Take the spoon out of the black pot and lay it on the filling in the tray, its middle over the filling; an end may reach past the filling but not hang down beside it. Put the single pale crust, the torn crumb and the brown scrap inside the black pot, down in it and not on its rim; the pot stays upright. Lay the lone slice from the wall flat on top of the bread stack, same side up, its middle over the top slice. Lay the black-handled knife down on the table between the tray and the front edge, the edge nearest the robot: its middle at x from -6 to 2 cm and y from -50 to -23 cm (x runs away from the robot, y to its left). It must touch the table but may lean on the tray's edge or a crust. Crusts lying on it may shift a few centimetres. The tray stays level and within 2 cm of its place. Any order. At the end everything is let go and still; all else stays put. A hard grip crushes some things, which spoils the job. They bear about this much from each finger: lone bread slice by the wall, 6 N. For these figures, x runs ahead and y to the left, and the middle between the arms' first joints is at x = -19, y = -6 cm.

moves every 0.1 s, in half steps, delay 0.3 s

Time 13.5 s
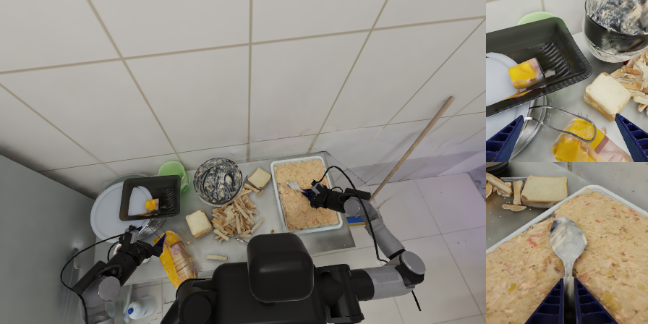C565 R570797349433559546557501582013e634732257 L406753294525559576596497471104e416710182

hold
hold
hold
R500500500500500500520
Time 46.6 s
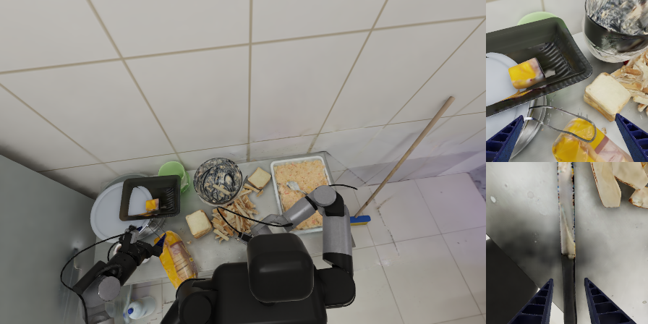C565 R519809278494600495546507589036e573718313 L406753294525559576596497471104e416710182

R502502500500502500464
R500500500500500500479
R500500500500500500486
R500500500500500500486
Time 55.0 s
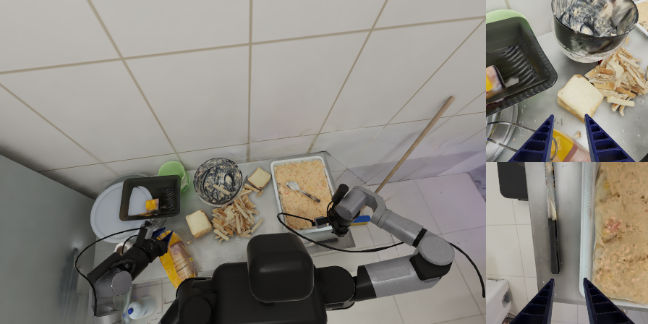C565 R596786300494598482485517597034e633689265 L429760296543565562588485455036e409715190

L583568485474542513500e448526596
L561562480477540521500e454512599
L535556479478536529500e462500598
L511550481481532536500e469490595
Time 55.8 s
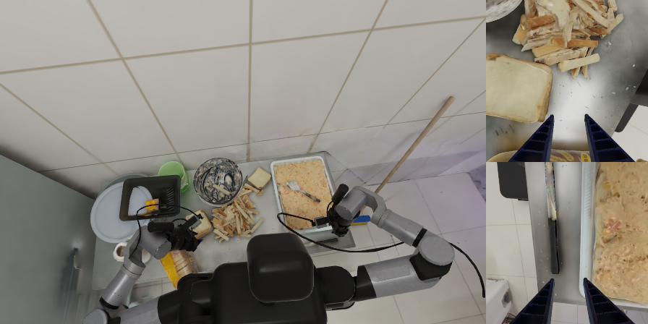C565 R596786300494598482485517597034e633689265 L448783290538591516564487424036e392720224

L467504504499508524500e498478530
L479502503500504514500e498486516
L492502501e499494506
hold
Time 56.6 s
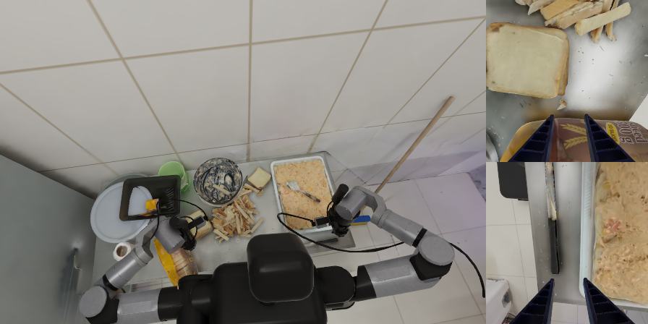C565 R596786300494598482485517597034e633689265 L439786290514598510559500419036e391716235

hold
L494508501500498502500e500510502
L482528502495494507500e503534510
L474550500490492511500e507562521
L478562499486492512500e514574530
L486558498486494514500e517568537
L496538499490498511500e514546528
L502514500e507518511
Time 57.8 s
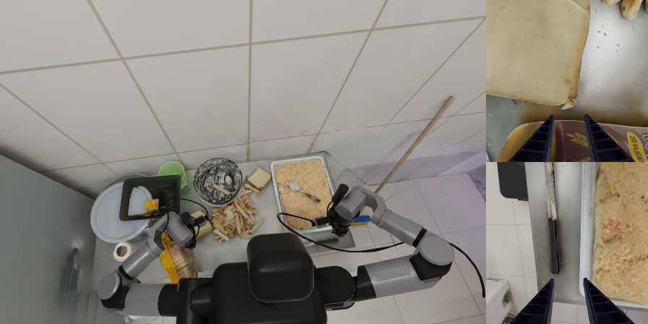C565 R596786300494598482485517597034e633689265 L433800291501600501563500423036e394731243

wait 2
L496514497497502504500e505512505
L489542492488508514500e519540527
L489560488481516522500e530558549
L497546492485516518500e528546542
L500520498493508509500e513520520
L500504502
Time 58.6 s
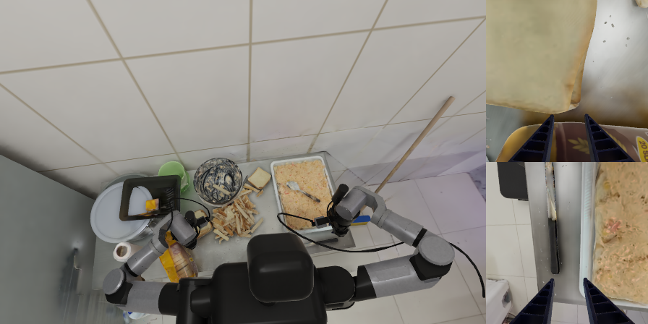C565 R596786300494598482485517597034e633689265 L431807289491599494559500419036e396736246

hold
hold
hold
L498502500
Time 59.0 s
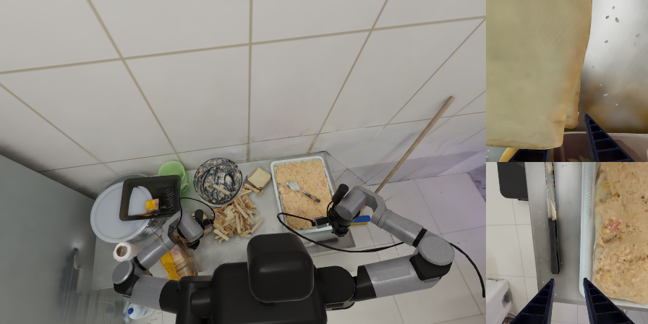C565 R596786300494598482485517597034e633689265 L431810289487599491556500417036e399740251

L498504498
L498504498e487470504
L498504500e484462510
L496504501
L498504500
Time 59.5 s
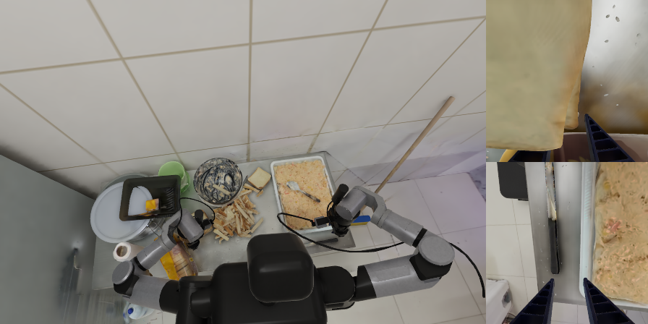C565 R596786300494598482485517597034e633689265 L432811288488599491556499417036e399739251

L498504500e491474507
L498504500e491466509
L500500500
hold
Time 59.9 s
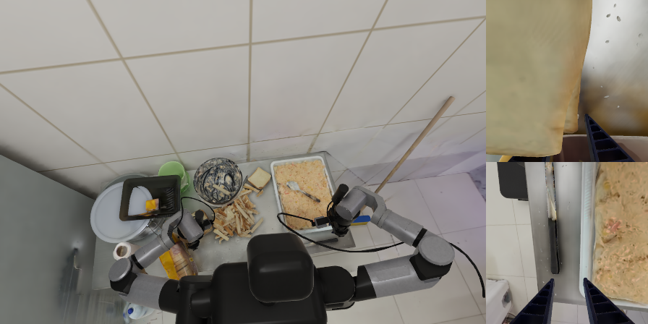C565 R596786300494598482485517597034e633689265 L431811289487599491556500417036e397735252

hold
hold
hold
hold
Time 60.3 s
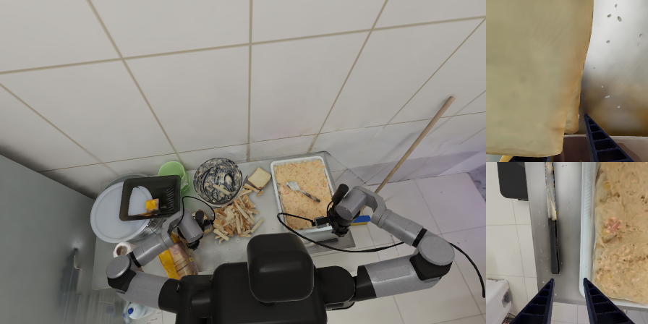C565 R596786300494598482485517597034e633689265 L431811289487599491556500417035e396731254

L500500500500500500465
L500500500500500500465e497490504
L500500500500500500478e497490504
L500500500500500500483
L500500500500500500483
L500500500500500500483
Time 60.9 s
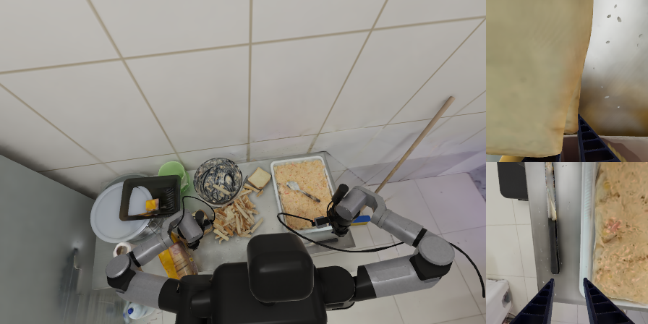C565 R596786300494598482485517597034e633689265 L431811289487599491556500417018e396731254

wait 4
L508476499
L519452497
L524436501
L526432502e498450530
L529430510e501444538
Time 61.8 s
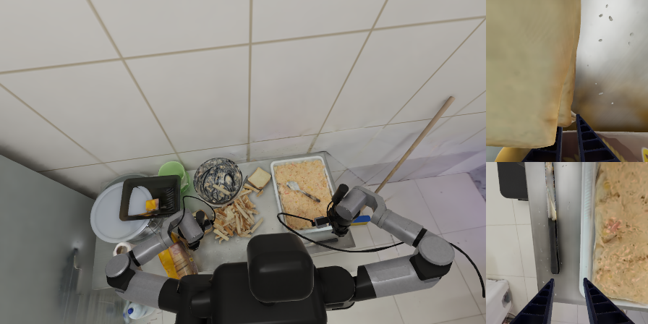C565 R596786300494598482485517597034e633689265 L433807288487599490557499418017e396728256

L528430518
L535424539504498499490
L546416561505494497490e527468564
L544414577505492497490e535458569
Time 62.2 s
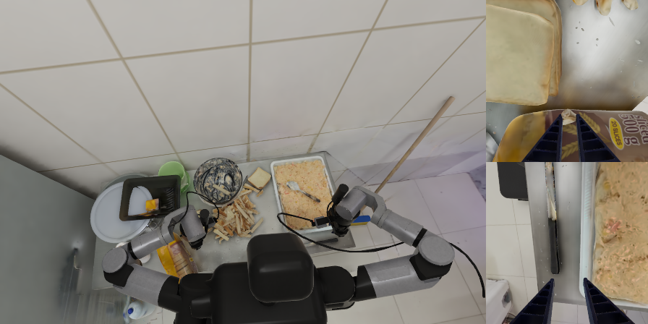C565 R596786300494598482485517597034e633689265 L440791289487599490557499418017e398720265

L537416582505494497490
L535420586505494497490
L532422587505492497490
L530424587504492499490
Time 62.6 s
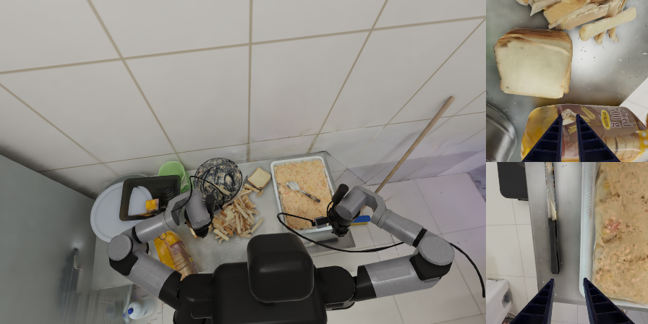C565 R596786300494598482485517597034e633689265 L448776301490599491560499420017e404713276

L530424587504492499490
L530424587505492497490
L528422589505492497490
L517454551
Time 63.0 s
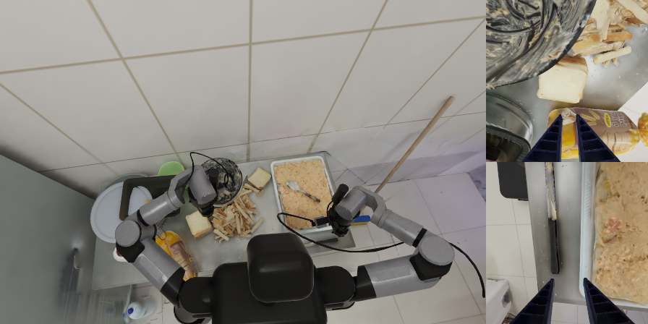C565 R596786300494598482485517597034e633689265 L454760319492599493564500423017e413702286

L504486515
hold
hold
hold
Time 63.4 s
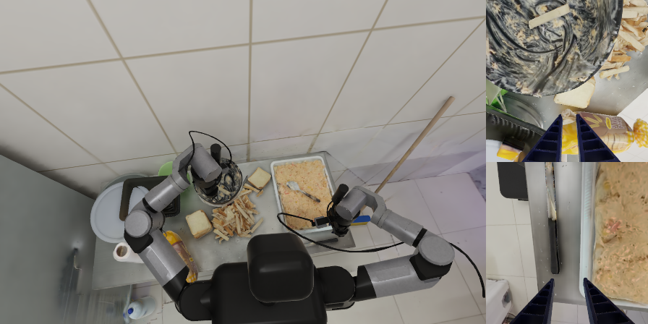C565 R596786300494598482485517597034e633689265 L458751330494600495567500426017e421694291

L503514508500496498490e502508502
L508554529506484497490e501530508
L513606550513468496490e497558510
L518644557517460492490e495582509
L519666553519458491490e492596501
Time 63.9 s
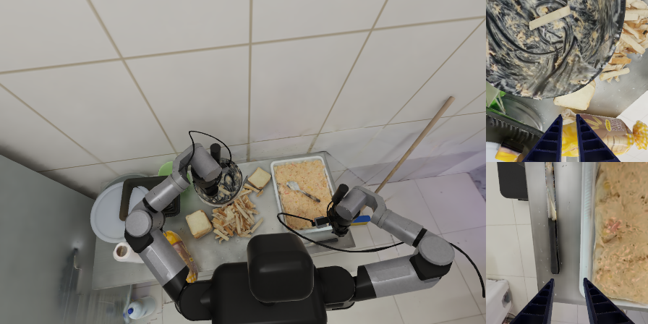C565 R596786300494598482485517597034e633689265 L459758335496600499574502432017e421700292

L523666541518462486490e493600493
L525648526514466484490e494592487
L522616513512474486490e494574483
L518570504507484491490e498546488
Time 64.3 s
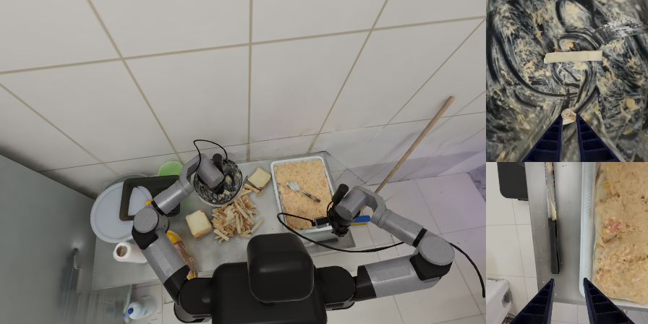C565 R596786300494598482485517597034e633689265 L462787346501599512589504455017e420713292

L510526499503494496490e499518494
L504502501
hold
hold
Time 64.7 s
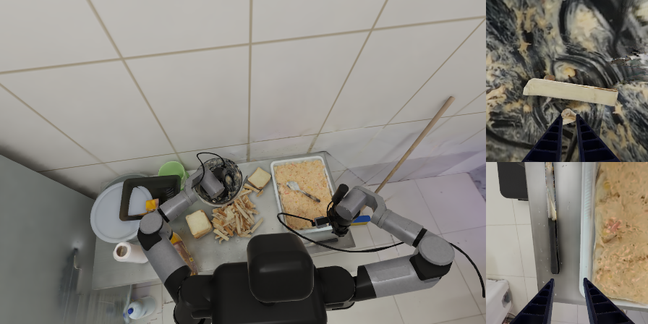C565 R596786300494598482485517597034e633689265 L465804347506598518595500468017e419725290

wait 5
L500500502500500500514
L500500500500500500514
L500500500500500500511
hold
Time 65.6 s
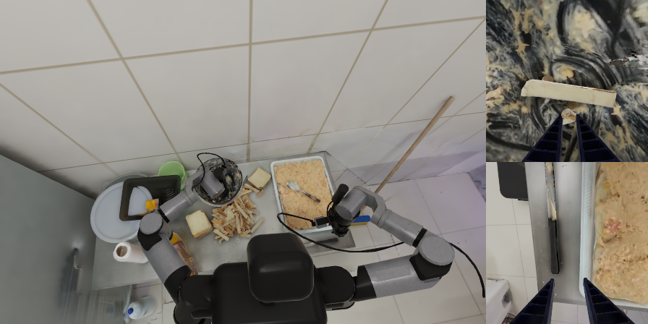C565 R596786300494598482485517597034e633689265 L466804348506598518595500468024e419725290

hold
hold
hold
L500470498500504498500
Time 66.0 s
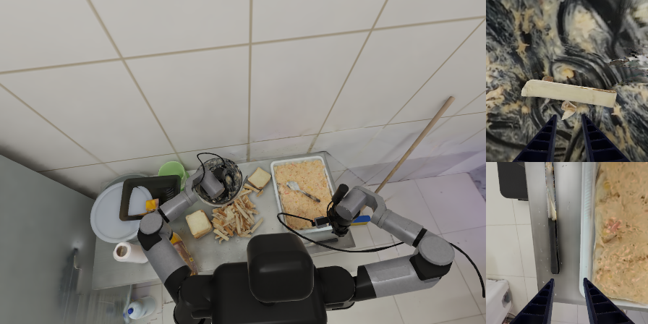C565 R596786300494598482485517597034e633689265 L466804348506598518595500468030e419724290

L499440494502506498500
L509408509504506499500
L520394517504508499500
L530390534506510499510
L533396539504510499510
L546402545505508497533
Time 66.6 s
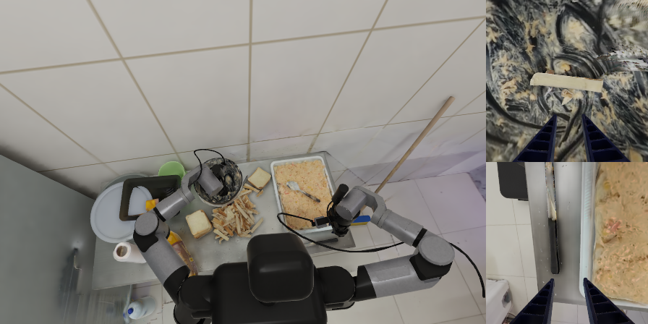C565 R596786300494598482485517597034e633689265 L468787348508598519593500463030e419718291

L549408551504508499528
L557414552504508499540
L559416555505508497539
L534450533502504498526
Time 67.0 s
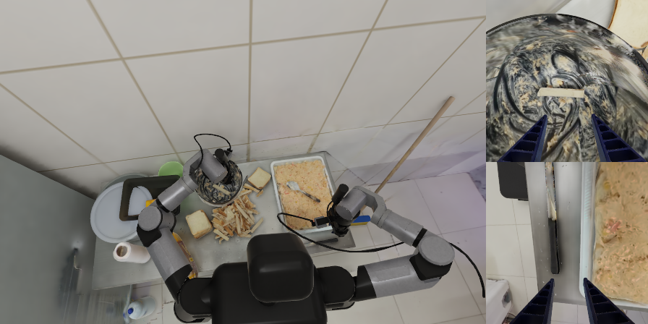C565 R596786300494598482485517597034e633689265 L476767357510597521590500456065e428709297

L509484509500498500508e514480502
Le500490498
hold
hold
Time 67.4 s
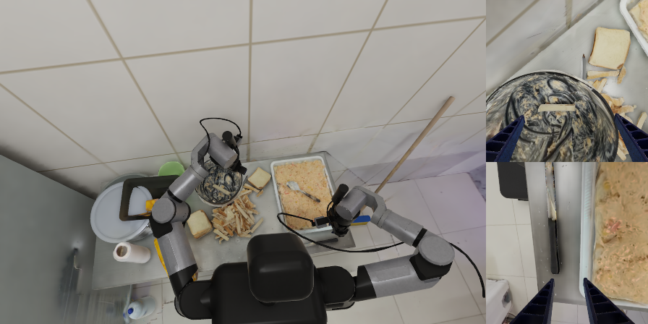C565 R596786300494598482485517597034e633689265 L484756364512597523588500453102e438703301

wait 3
L535504511502504498500e521504507
L613516530509510493500e574510520
L673524532513516492500e614516524
L643520518511512495500e597512513
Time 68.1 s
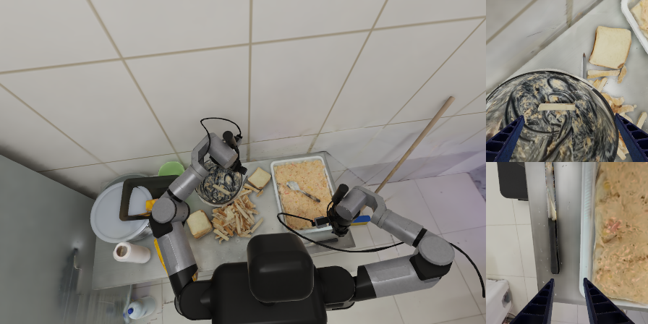C565 R596786300494598482485517597034e633689265 L485757365512596524588500453102e442703302

L564508507505504497500e544504504
L510502503
hold
hold
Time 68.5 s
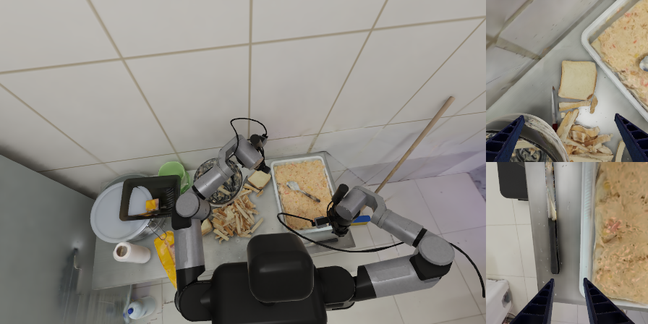C565 R596786300494598482485517597034e633689265 L511760370518594529584500446102e456705305

hold
L513546510500506500500e514526502
L537648521500514500500e544584500
L551730511498518500500e566626491
L538700489496514501500e553606483
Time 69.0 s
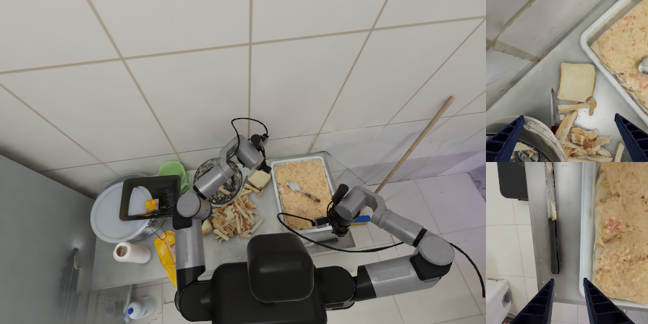C565 R596786300494598482485517597034e633689265 L512763371519594530584500445102e459709305

L512592487496506501500e524546489
L503516496
L500498502
hold
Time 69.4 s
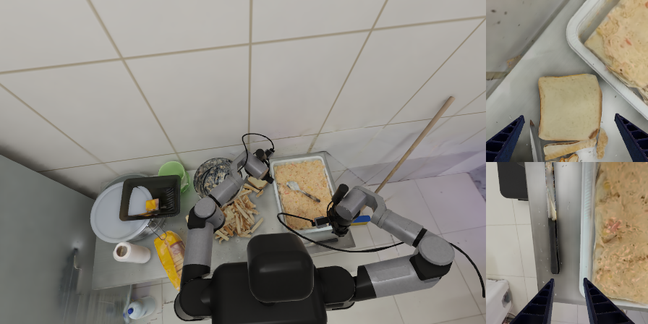C565 R596786300494598482485517597034e633689265 L520798371521594526577500437102e467724303

hold
L502524500e508510497
L500572498498500500500e528526490
L495590491495500503500e536532487
L491550493e519518491
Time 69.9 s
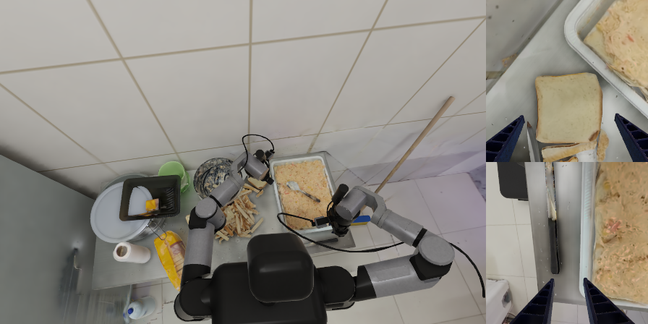C565 R596786300494598482485517597034e633689265 L520801372522594527577500436102e470727302

L496512499
hold
hold
hold
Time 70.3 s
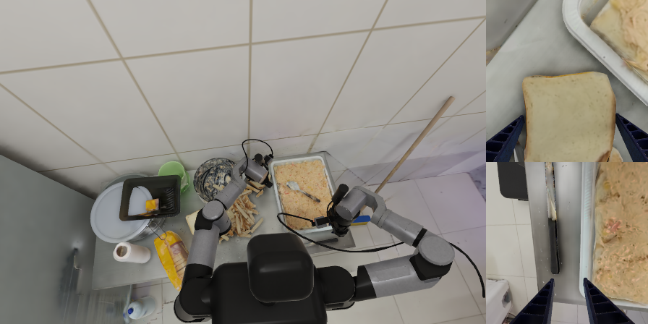C565 R596786300494598482485517597034e633689265 L519810371520595525578500437102e473729301

hold
hold
hold
hold
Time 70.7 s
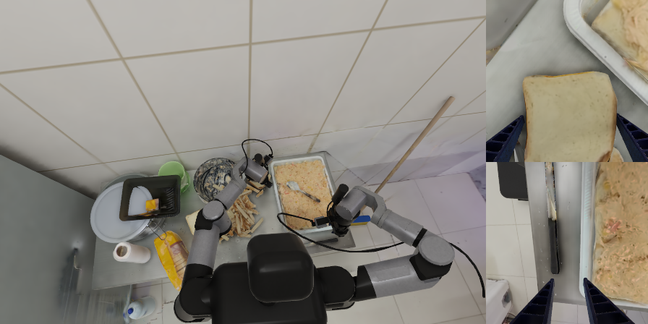C565 R596786300494598482485517597034e633689265 L519810371521595525578500437102e473729301

hold
L500500500500500500495
L500500500500500500495
L500500500500500500495
L500500500500500500495
L500500500500500500495
L500500500500500500495
